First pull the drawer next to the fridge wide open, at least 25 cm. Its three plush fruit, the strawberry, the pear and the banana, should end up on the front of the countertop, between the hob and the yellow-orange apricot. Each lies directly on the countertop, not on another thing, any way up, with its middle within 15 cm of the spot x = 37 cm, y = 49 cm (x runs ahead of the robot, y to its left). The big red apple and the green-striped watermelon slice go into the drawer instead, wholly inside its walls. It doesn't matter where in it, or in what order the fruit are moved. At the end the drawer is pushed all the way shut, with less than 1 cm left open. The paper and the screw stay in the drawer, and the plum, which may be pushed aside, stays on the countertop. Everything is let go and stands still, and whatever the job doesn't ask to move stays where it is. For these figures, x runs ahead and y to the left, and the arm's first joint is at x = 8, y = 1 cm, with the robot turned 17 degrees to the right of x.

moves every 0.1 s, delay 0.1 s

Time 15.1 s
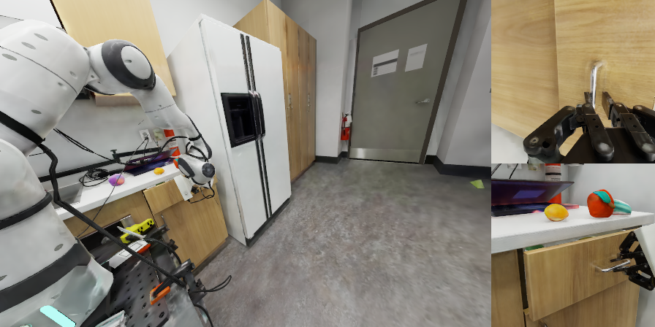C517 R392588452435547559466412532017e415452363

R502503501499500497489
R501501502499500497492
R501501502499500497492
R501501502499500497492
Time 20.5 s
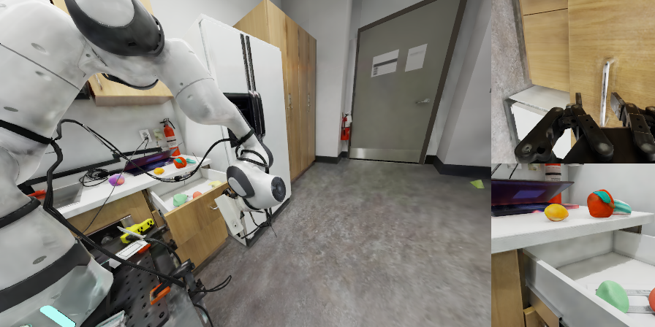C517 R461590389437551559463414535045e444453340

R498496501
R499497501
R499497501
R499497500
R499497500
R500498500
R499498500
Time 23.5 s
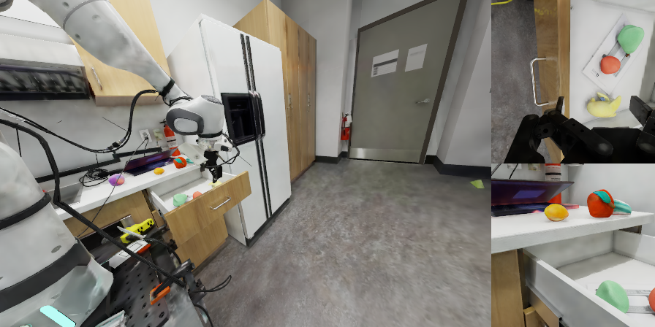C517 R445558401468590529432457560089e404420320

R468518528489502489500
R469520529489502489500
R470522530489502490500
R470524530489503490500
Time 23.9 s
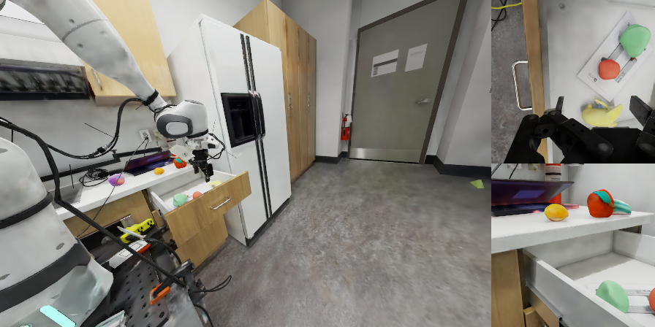C517 R435561409479596520428471563089e400420323

R471525531489503490500
R481520526492503493500
R484519526493502493500
R487518524493502494500
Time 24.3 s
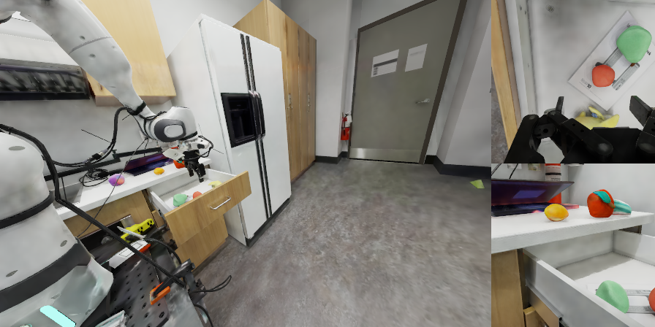C517 R425565415489599511426484565089e398422329

R488518523493503494500
R490517520494503495500
R492516517495502496500
R495515515495502496500
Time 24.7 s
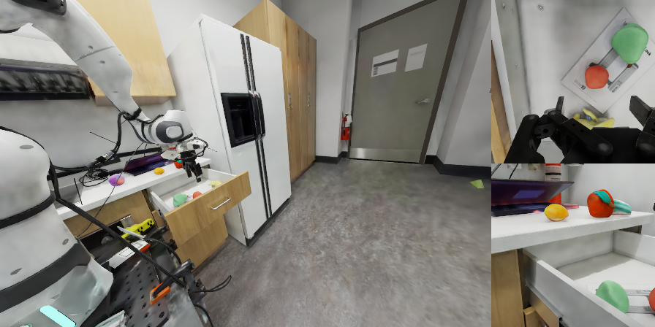C517 R420567420495600507425491566089e397424333

R497514514495502497500
R497513513495502497500
R497513512495502497500
R496513510495502497500
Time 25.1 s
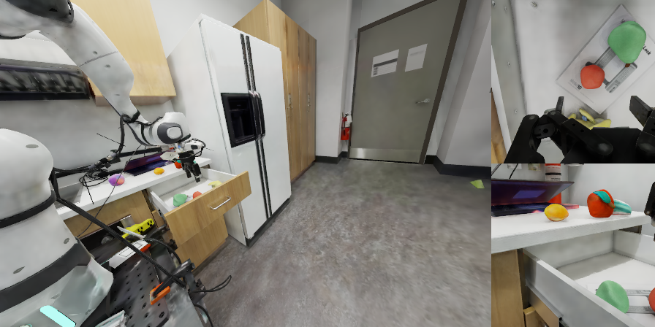C517 R418568423497600505425494566089e396425336

R496513510494502497500
R498512508495502498500
R500511506495502499500
R502510504495502499500
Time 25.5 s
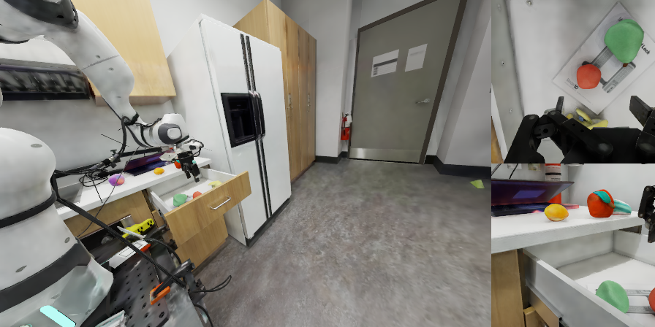C517 R416570425499600504425497566089e395426338

R503509502495502499500
R503508502495502499500
R502508502495502500500
R501507503496501500500
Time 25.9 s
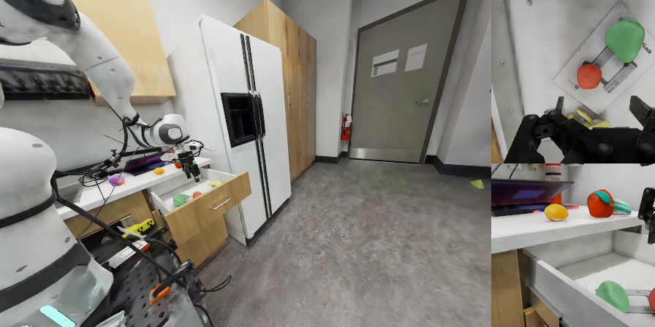C517 R417570425500600502426498567089e395427339

R501506502
R500504501
hold
hold
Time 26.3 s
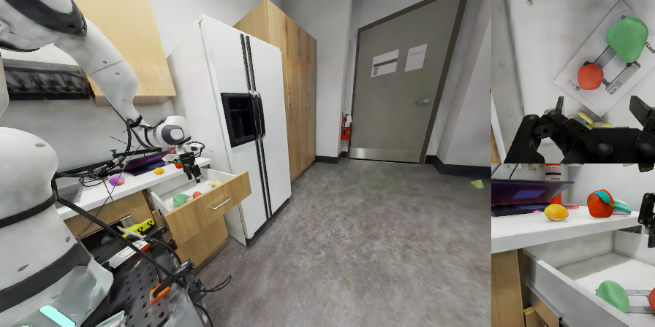C517 R417572426500600500426500567089e395428342

R500498499
R499497499
R499498499
R499498499
R499498499
R499498499
R499498499
R499498499
R497509498
R495521498
R494534497
R493545499
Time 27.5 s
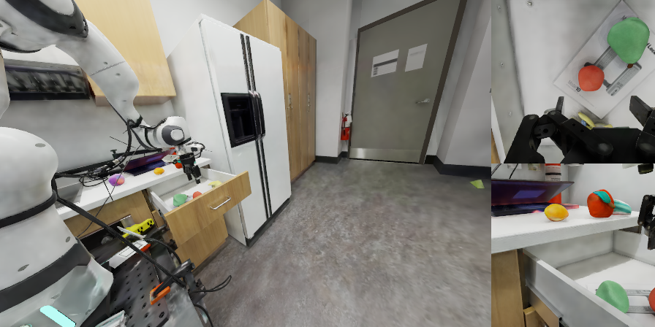C517 R417574425500600499426501567089e395429343

R494551502
R496554503
R498550505503501500500
R501546506503501500500
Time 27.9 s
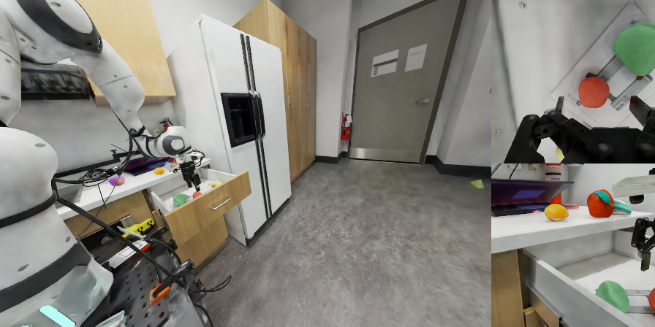C517 R415585423500600498426502567089e395433349

R502537508503501501500
R503529509503501501500
R503520510503500501500
R503514509503500501500
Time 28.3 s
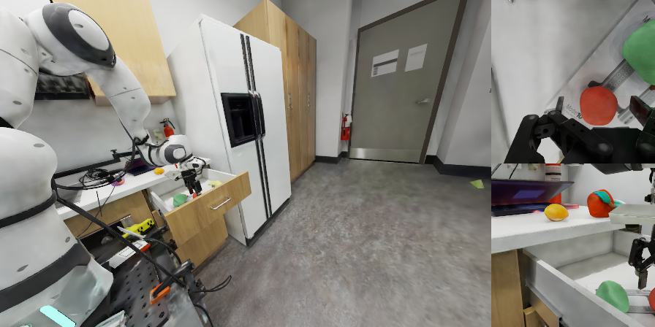C517 R414594422501600497426502568089e395438355

R502510509503500501500
R501508508503500501500
R501508507503500501460
R501509506503500501460
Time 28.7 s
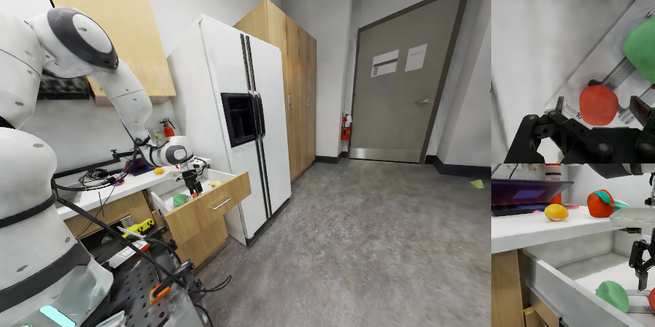C517 R415595424501600498427502568086e396439357

R502508505503500501460
R502507503502500500460
R501504502501500500460
R500501501500500500460
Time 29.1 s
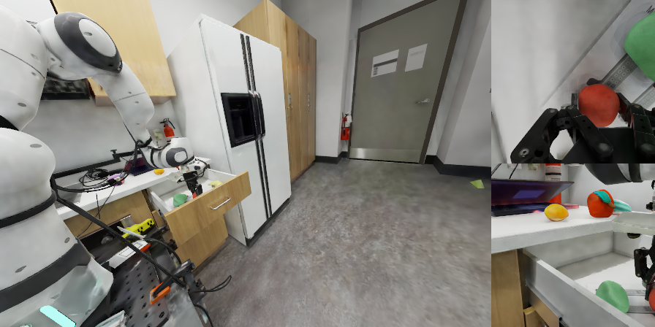C517 R415597424500600500427500568051e397440358

R499499501500499500460
R499498500500500500461
R499498499500500500461
R500498499500500500461
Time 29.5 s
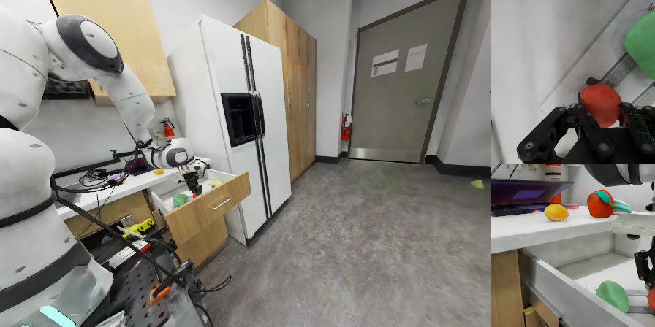C517 R415597425500600501426500568039e397441358

R500498499
R500498499
R500498499
R500498499
R500483499
R500467499
R500444498
R499427494
R499424489
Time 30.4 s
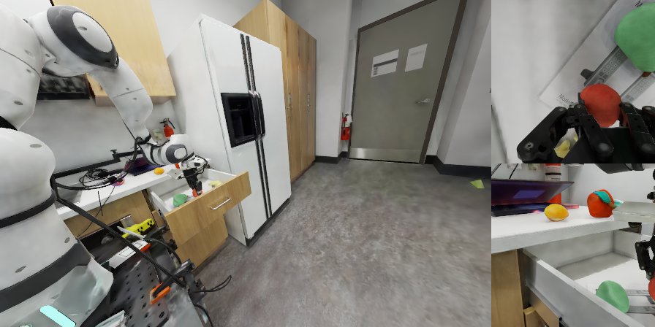C517 R415590428500600503427498568039e396437354

R498429486497500499490
R498452483497500499490
R498474483497501498490
R499490484496501498490
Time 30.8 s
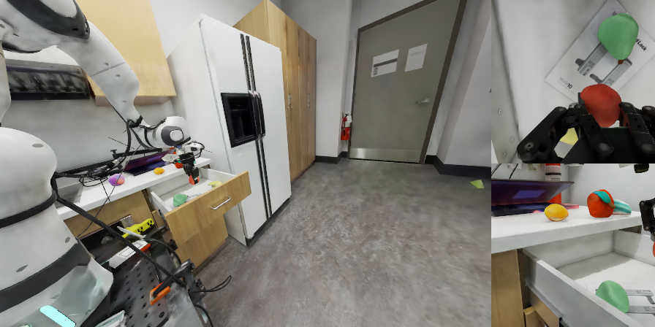C517 R415570428498600504426496567039e395428342

R500499486496501498490
R500500488496501498490
R501499490496501498490
R500498493497500498490
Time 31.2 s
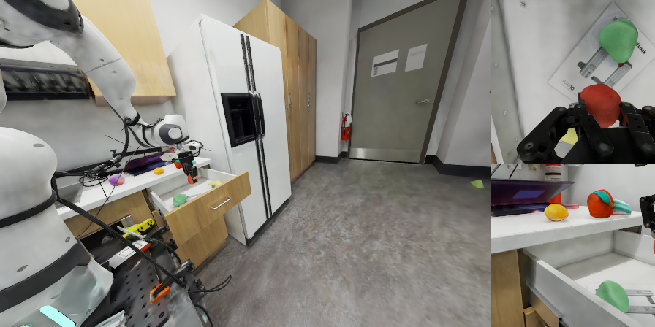C517 R415571426499600501426498568039e395427340

R500497496
R500497498
R500497499
hold
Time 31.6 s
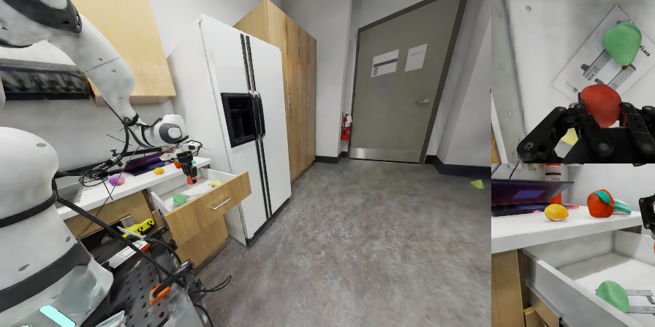C517 R415570425500600500426500567039e394427340

hold
hold
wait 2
R489496496500493500490
R479490492500486500490
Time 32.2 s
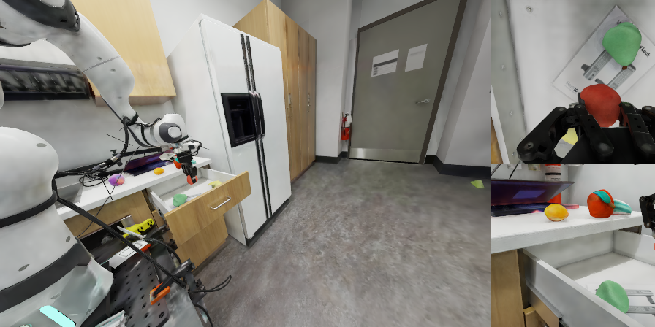C517 R415570425500600500426500567039e394426339

R468485487501479501490
R461480484501475501490
R459477482501473501490
R459476481500472501490
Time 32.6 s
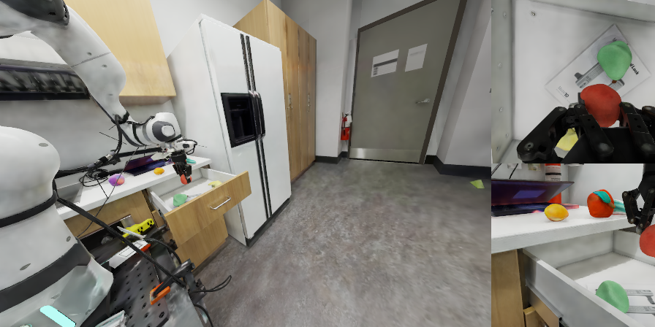C517 R405566421501600500413501550039e392423333

R460477481500472501490
R461477482501472501490
R462478482501472500490
R462478482501472500490
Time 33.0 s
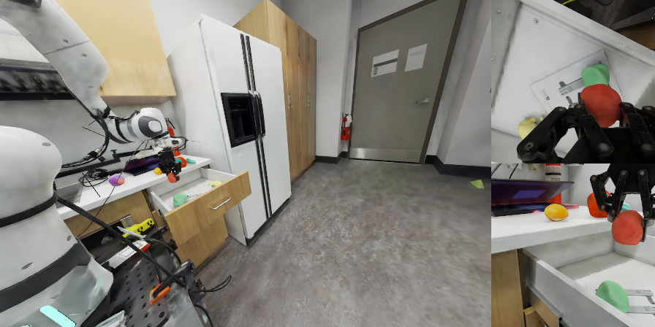C517 R392559416500600500403500525039e390420325

R462478482501472500490
R461478483501471501490
R462478483500471501490
R462478483500471501490
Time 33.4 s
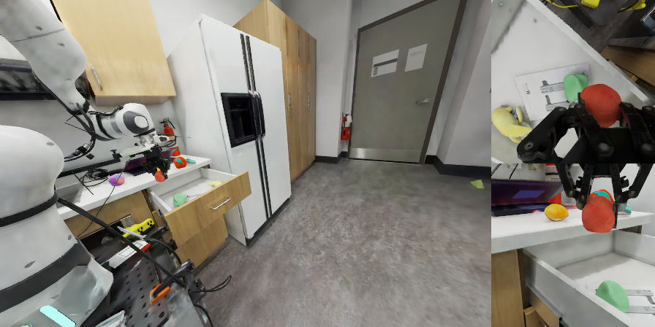C517 R381554411501600500400501498039e388418317

R461478484501472501490
R460478484501472501490
R459478484501472501490
R459478484500472502490
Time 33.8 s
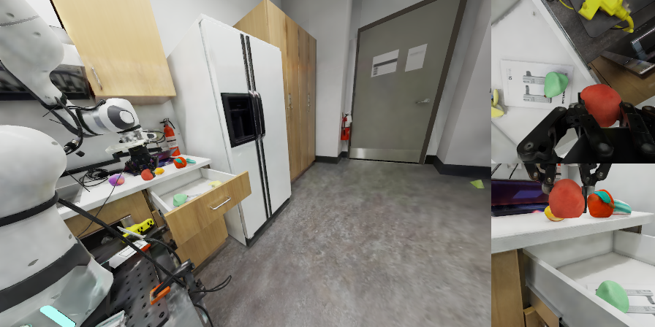C517 R371548407501600500403501474039e387417310

R459478485500472502490
R459478485500472502490
R457479486500472503490
R456479487500472503490
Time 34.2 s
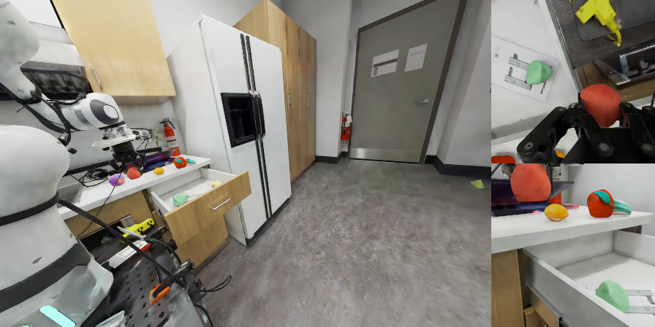C517 R358542401503600500416502446039e387416303

R455481491500473504490
R454482496500473504490
R453485504499472504490
R452487510499472503490
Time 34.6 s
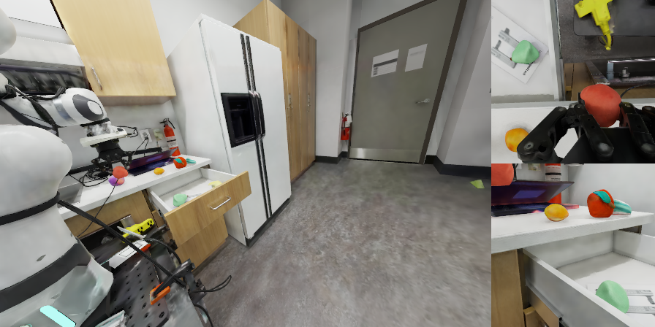C517 R349538398503600501431503427039e387416300

R451492517498472503490
R449497524497472503490
R450504529497472503490
R451509532497472503490
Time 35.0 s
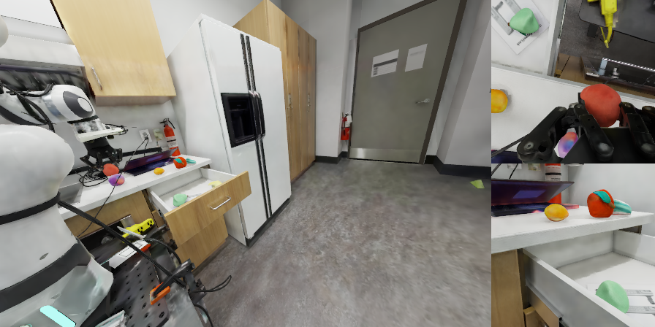C517 R338534400502600502453503412039e385417303

R457520530497476502490
R462529527497481502490
R471539522498487502490
R478542520499492502490
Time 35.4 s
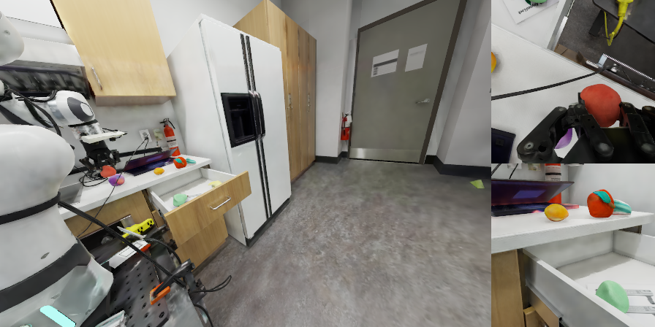C517 R329538405502600500473500404039e381418313

R483537517500495502490
R486533515501497503490
R486527515502497503490
R487524514502498503490
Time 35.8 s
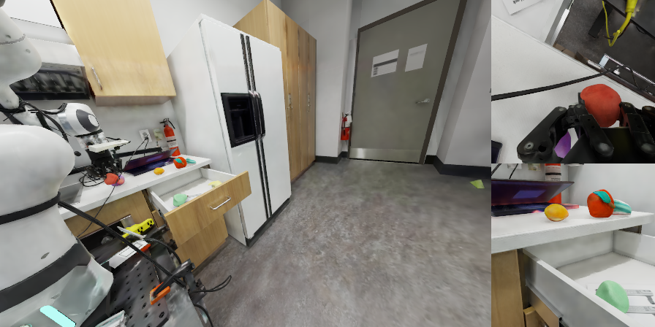C517 R327547406502600498476499403039e378420321

R488521513502498503490
R488519512502498503490
R489517511502499503490
R489516511502499503490
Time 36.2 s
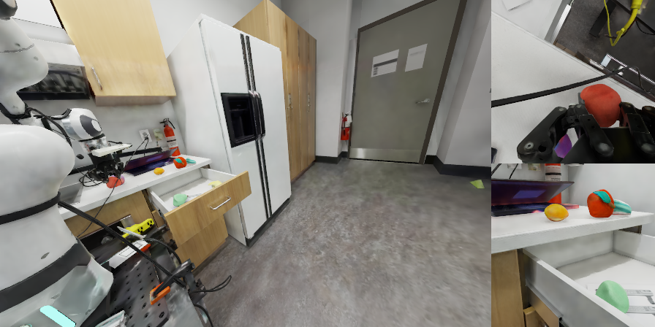C517 R326552407502600498477499403039e377421324

R490516510502499503490
R490517510502499503490
R490514510502499503490
R491512510502499503490
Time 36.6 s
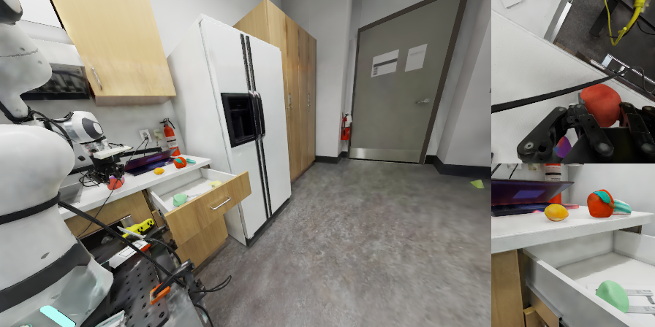C517 R326555407502600498478498403039e376421326

R491509510502499503490
R491507510502499503533
R491507510502499503533
R491507510502499503533
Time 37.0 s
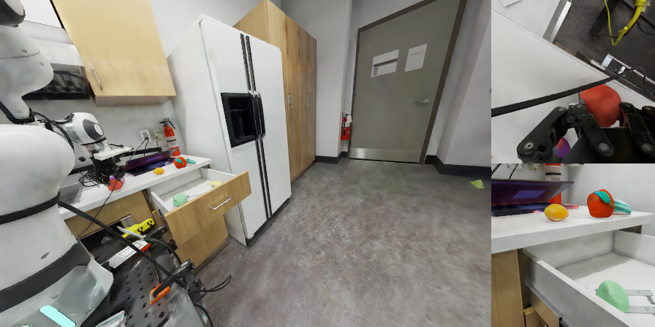C517 R326556408502600498478499403047e376422327

R492507508502499502525
R495505506501500502516
R497502505500500501506
R499500503
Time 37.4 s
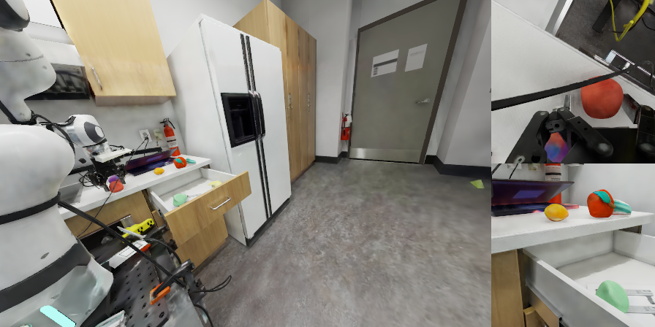C517 R324558409500600500478500402073e375423328

R500498502
hold
hold
R500499498
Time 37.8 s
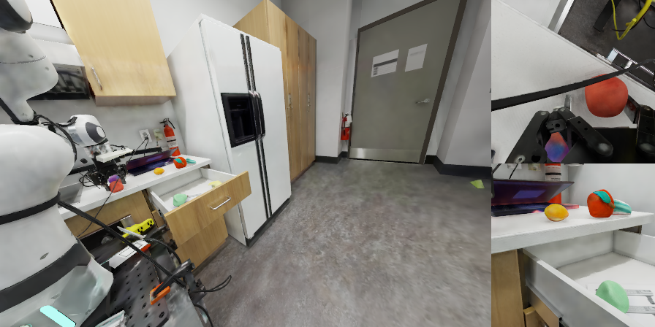C517 R324558410499600500478500402072e375423329

R501499498
R501499498
R501500498
R501500498
R501500498
R501500498
R501485498
R501470498
R502447498
R502429496
R510432490501504501518
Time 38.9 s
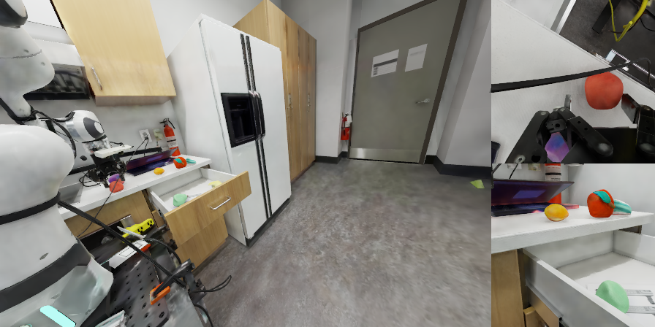C517 R324548411501600499478499402072e377421324

R517442484501509501518
R525463478501516501515
R530480475500522501505
R535495472500527501500
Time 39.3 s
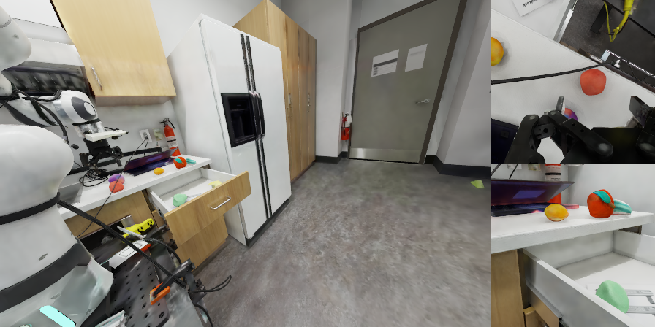C517 R328534409500600500471500404089e381418314

R538502471500529501500
R540506474501530501500
R541508479501530501500
R539510488502530501500
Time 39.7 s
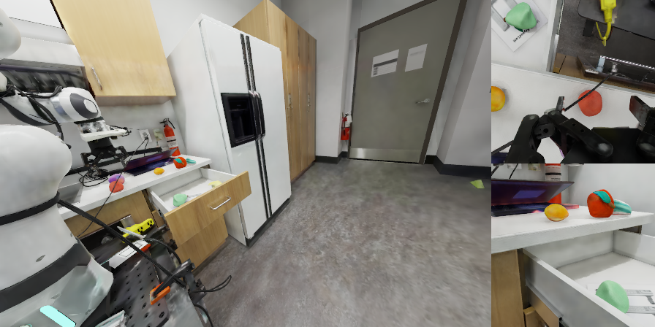C517 R338535402501600498447499415089e383417307

R538512496503530502500
R536516506504530502500
R535518512504530502500
R534520516504530501500
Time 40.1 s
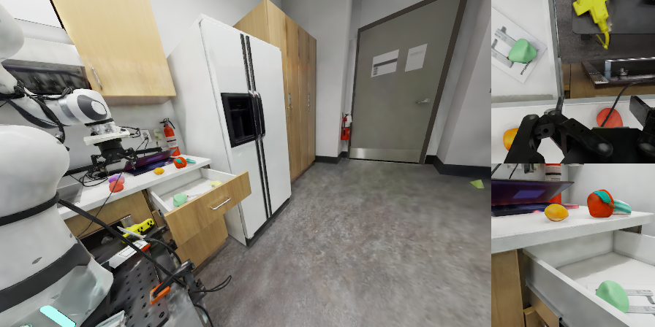C517 R350539401501600497426499433089e385416304

R533522520503530501500
R533525522503530501500
R534527524502530501500
R535528525502530500500
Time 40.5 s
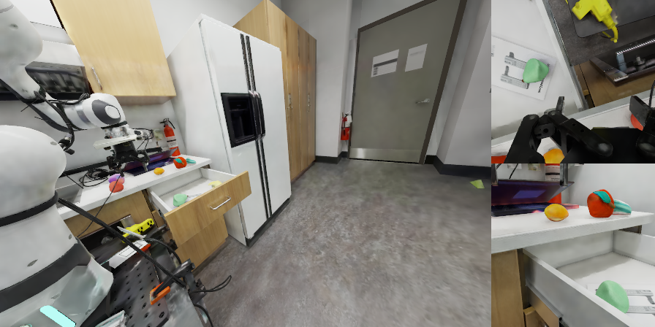C517 R362545406499600498409499460089e386417308

R535527526502530500500
R535526528502529499500
R535525529502529499500
R535525530502529498500
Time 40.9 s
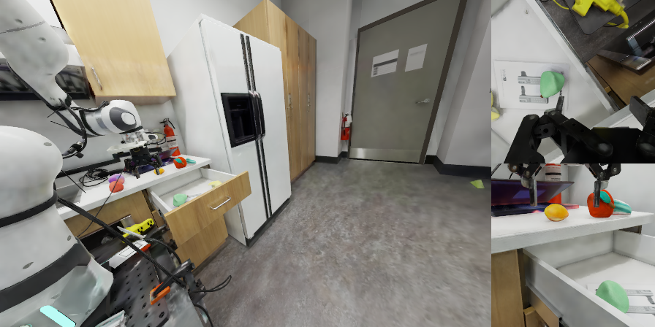C517 R372551410498600498401498484089e386418315

R535526530502529498500
R536526530502528498500
R535526529502528498500
R526520524502520498500
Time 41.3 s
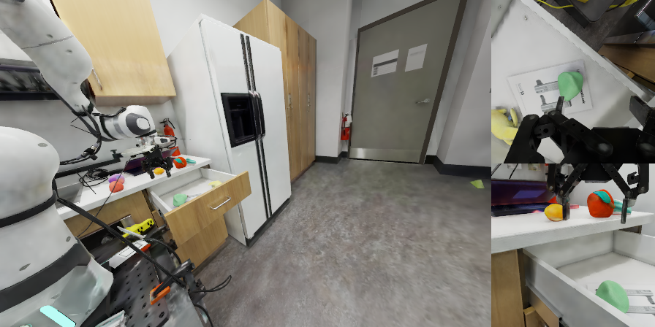C517 R383558417499600498401499515089e389420325

R522520521502519498500
R517520519502517498500
R516520517502517498500
R513516514502513498500
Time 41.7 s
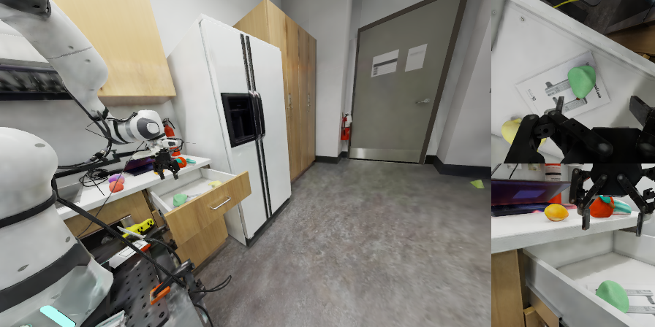C517 R388563421499600498405499530089e390422330

R510516512502508498500
R508515510502505498500
R506514509502503498500
R506514508502502498500
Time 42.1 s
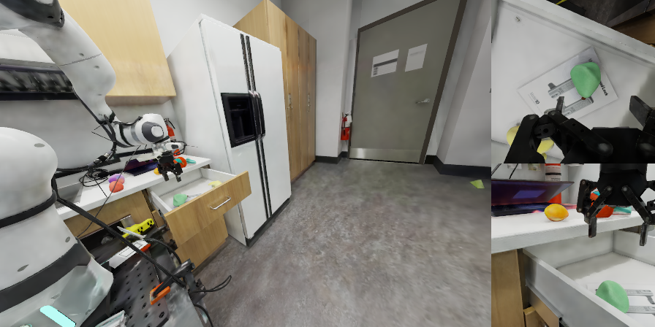C517 R390567422499600498407499537089e391424335

R506514508503502498500
R506513508503502498500
R506513507502502498500
R506511507502502498500
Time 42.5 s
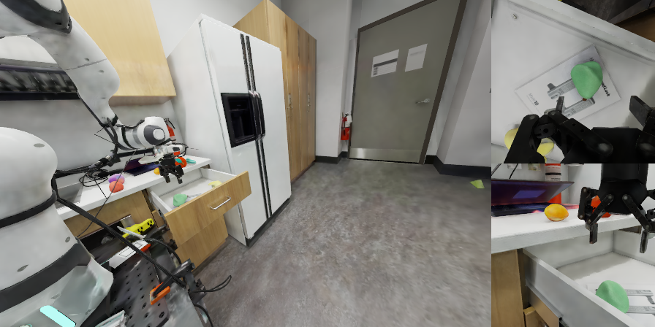C517 R391570423499600498407499537089e391425337

R505507507502502498500
R505505507502502498500
R504503506502501498500
R504503506503501498500
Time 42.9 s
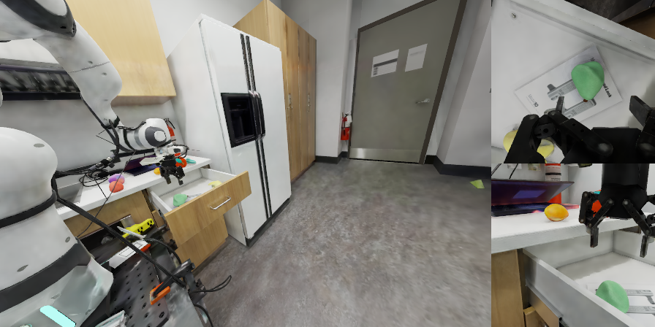C517 R391571423499600498407499537089e391426339

R504503505502501498500
R503503504
R502502502
R501501502
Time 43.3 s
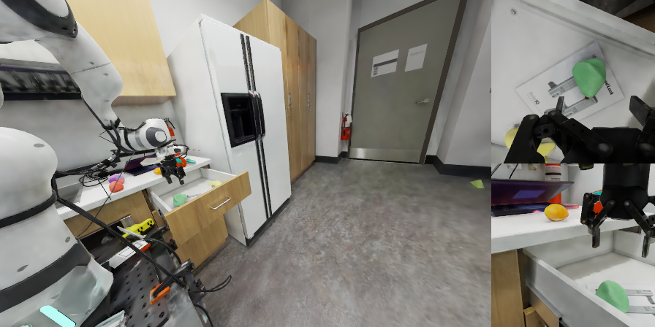C517 R392572424500600499407500538089e391426339

hold
hold
hold
hold
